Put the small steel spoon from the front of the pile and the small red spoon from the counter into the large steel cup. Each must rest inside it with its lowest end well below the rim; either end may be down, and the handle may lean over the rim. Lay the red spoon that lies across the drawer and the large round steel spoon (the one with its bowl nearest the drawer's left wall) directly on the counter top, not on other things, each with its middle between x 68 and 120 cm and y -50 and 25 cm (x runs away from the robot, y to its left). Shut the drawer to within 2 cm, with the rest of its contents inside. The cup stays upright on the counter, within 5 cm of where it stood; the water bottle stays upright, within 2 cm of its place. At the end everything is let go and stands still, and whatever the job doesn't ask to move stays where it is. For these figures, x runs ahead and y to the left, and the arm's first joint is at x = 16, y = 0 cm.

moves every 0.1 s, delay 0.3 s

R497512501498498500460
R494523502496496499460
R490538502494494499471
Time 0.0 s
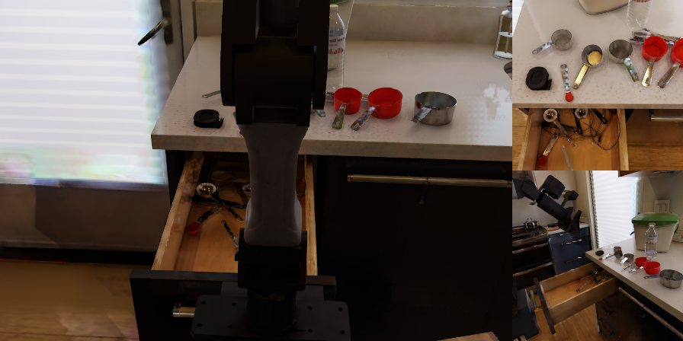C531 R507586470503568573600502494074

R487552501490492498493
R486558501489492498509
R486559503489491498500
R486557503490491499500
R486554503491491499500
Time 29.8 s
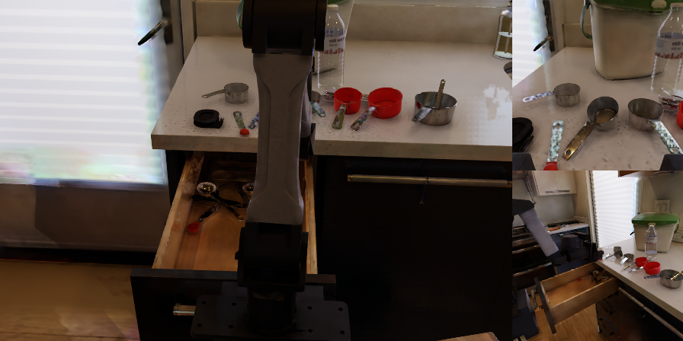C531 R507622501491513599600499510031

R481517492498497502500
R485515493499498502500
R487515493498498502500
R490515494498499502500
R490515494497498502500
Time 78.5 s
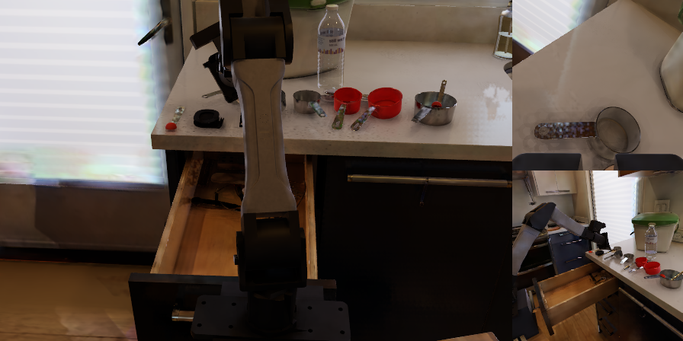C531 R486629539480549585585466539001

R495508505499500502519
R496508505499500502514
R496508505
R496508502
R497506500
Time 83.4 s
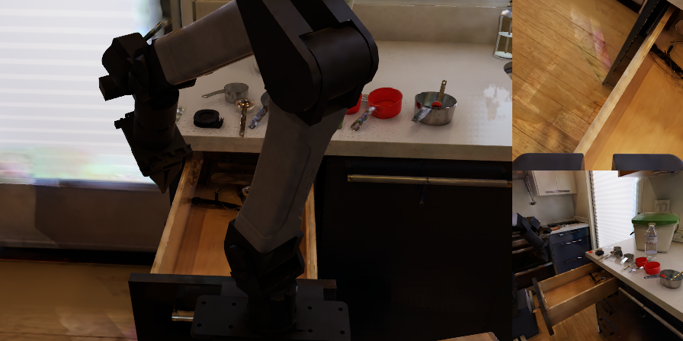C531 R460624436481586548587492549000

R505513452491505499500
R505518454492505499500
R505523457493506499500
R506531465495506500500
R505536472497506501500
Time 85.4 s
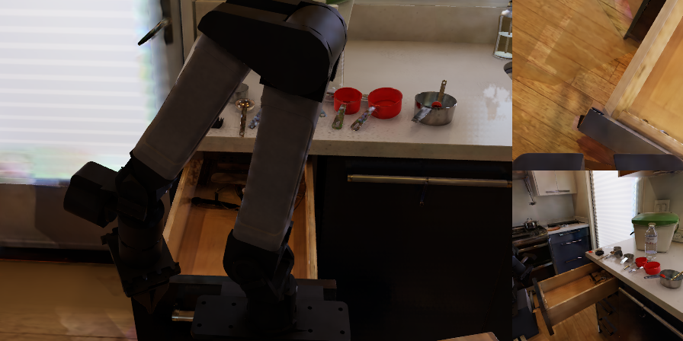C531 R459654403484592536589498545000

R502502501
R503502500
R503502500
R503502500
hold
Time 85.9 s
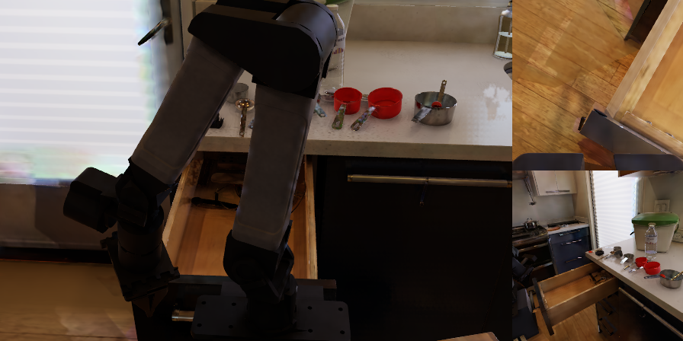C531 R458655403483592537589498545000

R499499501
R498498501
R498498501
hold
hold
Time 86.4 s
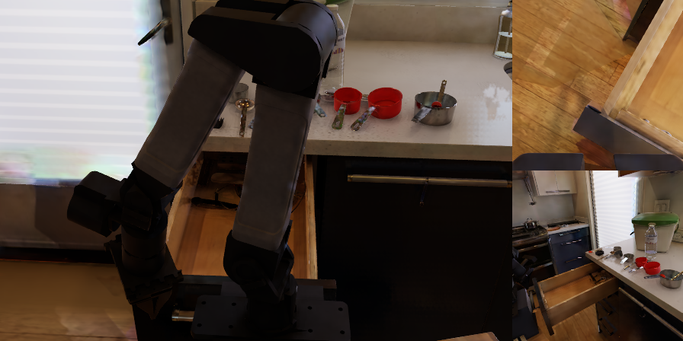C531 R459656403484591537590498544000

hold
R501501510502501501500
R502502519503503501500
R502503527505505502500
R502503531506504502500
R502505533507503501500
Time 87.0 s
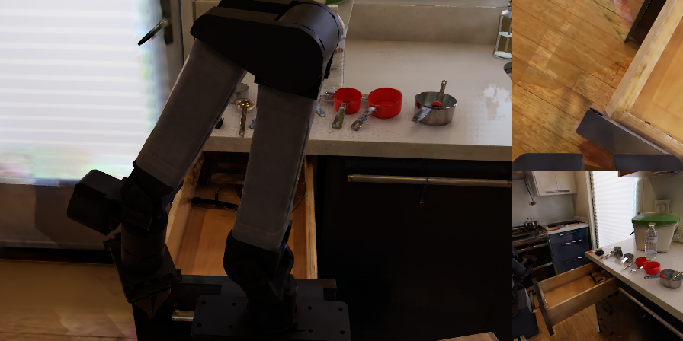C531 R459656404482591538590499543000

R503506536509503501500
R503506542511504501500
R503505546512504501500
R502504549513504501500
R502503551515504501500
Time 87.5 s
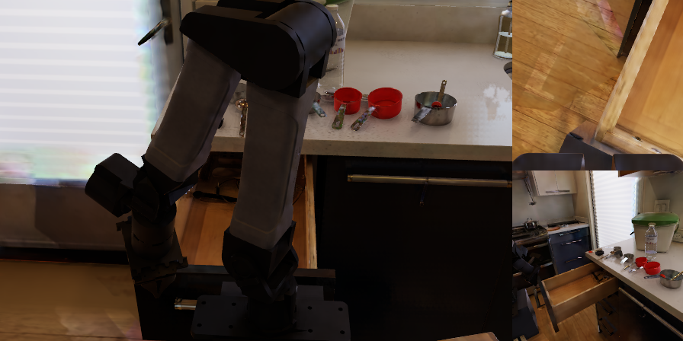C531 R459657416482587546594501535000

R501502552515503502500
R499501552515503502500
R499500553516503503500
R497499555516503503500
R494496557517503504500
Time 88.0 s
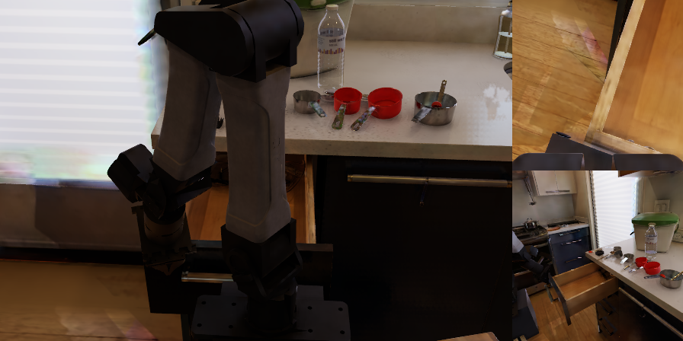C531 R461659432485580559597499526000

R492494560518503504500
R492493562519504504500
R493492561519504504500
R494492561519504504500
R495491561519504503500
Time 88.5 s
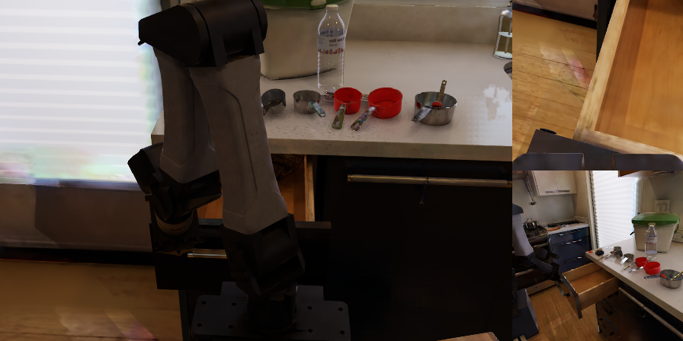C531 R463662449488570570598497519000

R495492560519504503500
R495492559519504503500
R496493559519504503500
R497493557519504502500
R498494556518503502500
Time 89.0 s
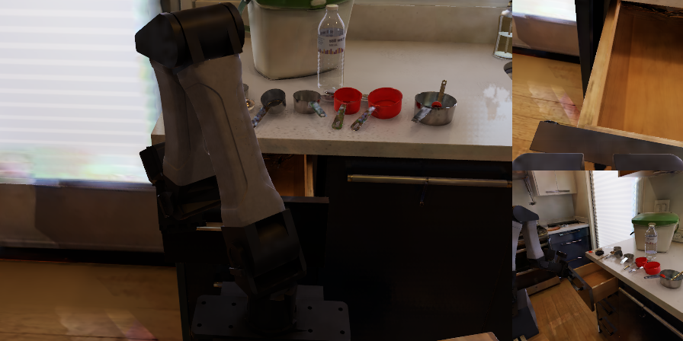C531 R464663468492556582599497511000

R499494555518503501500
R500495553517503501500
R500495551516503500500
R500496548515503500500
R500497543512502500500
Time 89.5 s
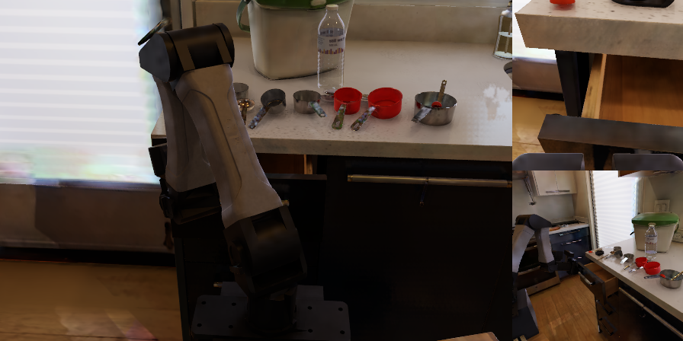C531 R464663488497539592600498504000

R500497538510501500500
R500498526507500500500
R500500522505499499500
R500504519503498498500
R501508518501498498500
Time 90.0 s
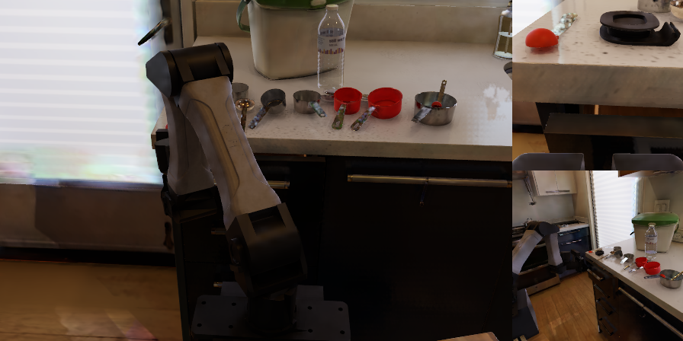C531 R464662504502524597600499498000

R502510514
R501510512
R501511511499498497500
R501512511499498497500
R501512512499498498500
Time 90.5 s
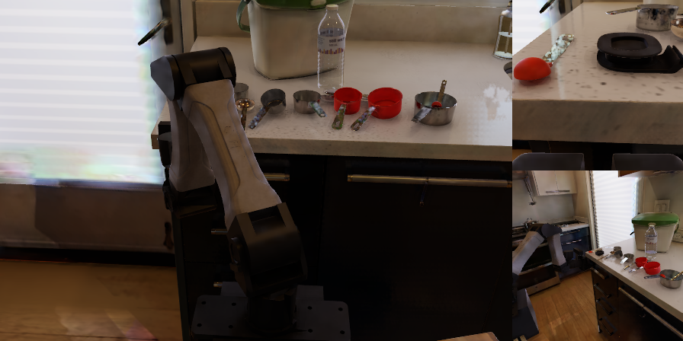C531 R464660511502519598600501498000

R501512512499498498500
R501512510498498498500
R501512509498498498500
R501512509498498498500
R501512509498498498500
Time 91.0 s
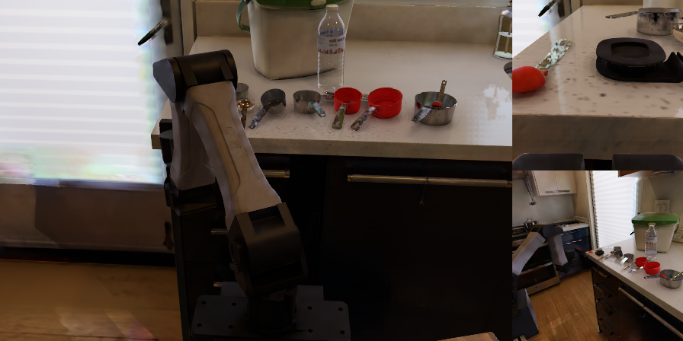C531 R464660514503518598600501497000

R501512509498498498500
R501512509498498498500
R501512509498498498500
R501512509498498498500
R501512509498498498500
R501512509498498498500
R501512509498498498500
R501512509498498498500
R501512509498498498500
R501512509498498498500
R500510497498498498540
R499508485498498498540
R500503472498499498540
R501496462498500498540
R502474461500501499526
R496447467504501501514
R493428472507501503500
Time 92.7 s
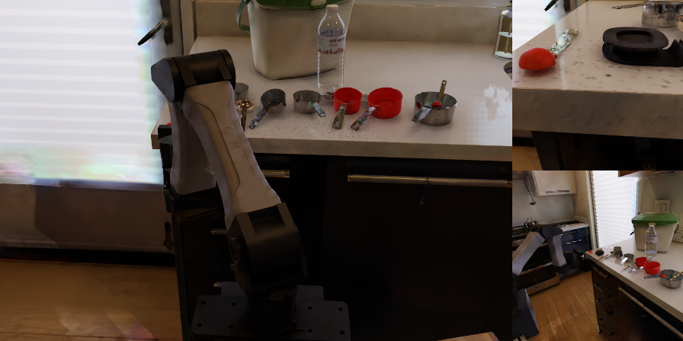C531 R464662508500521598600499500053

R493425474507501503500
R496448479503501502500
R500473482
R503499489495501497500
R504512491494501496500
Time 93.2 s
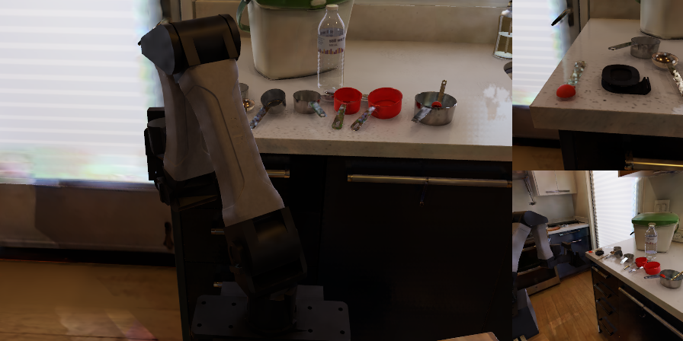C531 R463641493500517599600500500074

R503512495495501497500
R501509496496500498500
R500508497497500498500
R500507497497500498500
R500506498
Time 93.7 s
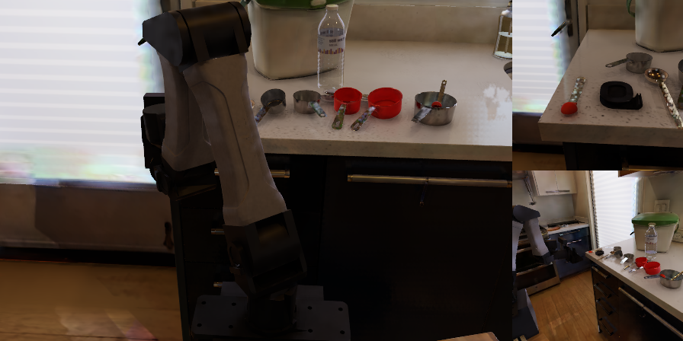C531 R463635490501516599600500499074

R500505498
R500503499
hold
hold
hold
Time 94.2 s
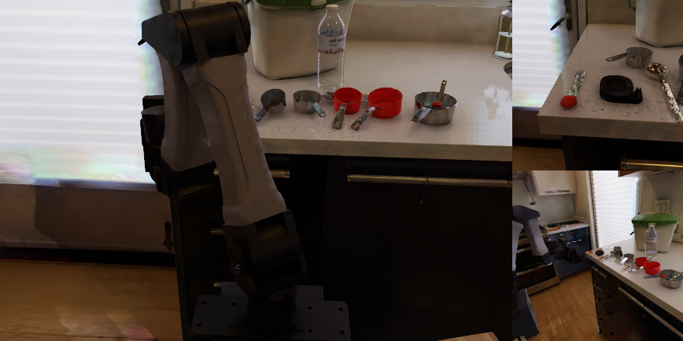C531 R463637490501519598600498499074

hold
hold
hold
hold
hold
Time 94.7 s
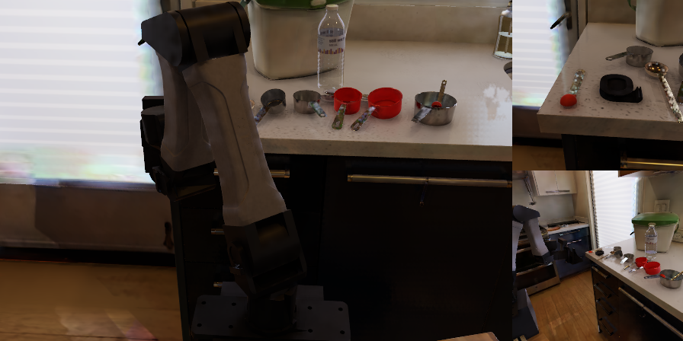C531 R463637489502519598600498499074

hold
hold
hold
hold
hold
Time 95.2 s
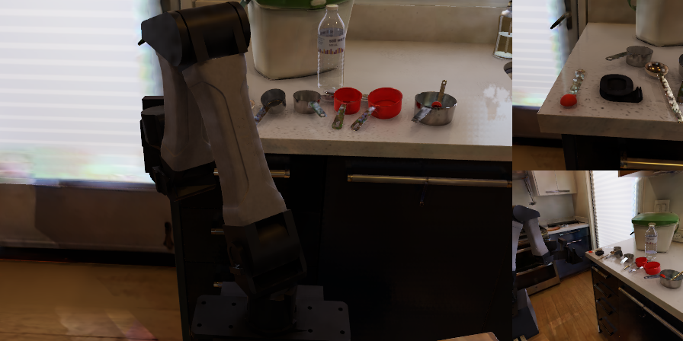C531 R463637489502519598600498499074

hold
hold
hold
hold
hold
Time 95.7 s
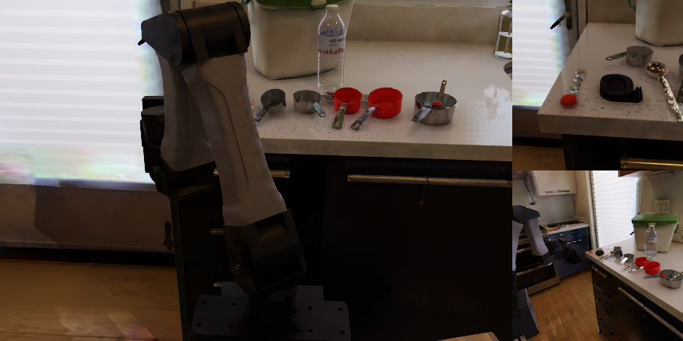C531 R463637489502519598600498499074

done
